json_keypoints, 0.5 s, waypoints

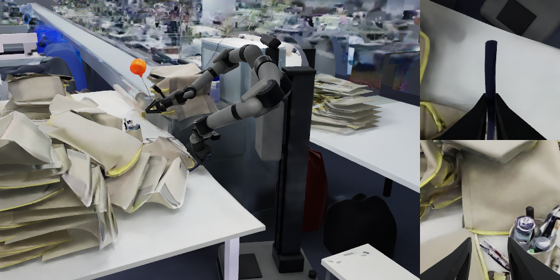R 551 -354 199, 92 15 -35, 12 -99 -10, 36. L 311 159 112, -15 -36 -92, -61 77 -21, 8. Camera 443 1799 812, -10 -93 -34, -99 10 0
{"right": {"points": [440.2, -372.3, 241.6, 547.6, -326.4, 202.3, 554.5, -382.0, 196.5]}, "left": {"points": [328.9, 202.3, 222.2, 302.9, 169.3, 108.9, 320.0, 147.8, 114.8]}}

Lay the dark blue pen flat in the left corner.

{"right": {"points": [479.6, -408.9, 240.7, 590.7, -387.6, 191.2, 584.2, -445.0, 185.9]}, "left": {"points": [297.6, 219.2, 187.6, 286.3, 215.5, 67.7, 294.7, 197.5, 69.2]}}
